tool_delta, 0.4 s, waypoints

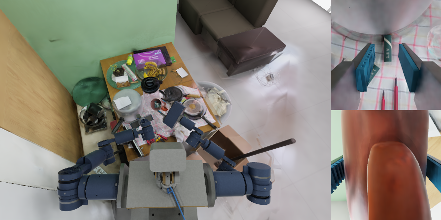R -22 970 590, -79 1 62, -47 64 -61, 74. L -187 1222 598, -27 83 49, 88 1 48, 26. Camera 1288, 1 87 49, 100 -2 0

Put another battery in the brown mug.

R500500500500500500459 L488502546500500500499
